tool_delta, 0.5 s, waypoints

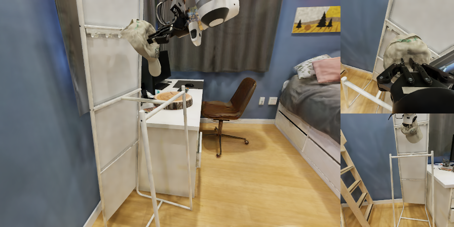R -81 -14 785, -90 31 29, 12 -47 87, 26. Camera 519, -1 39 92, 100 2 0

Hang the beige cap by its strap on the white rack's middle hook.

R507513500487503552474
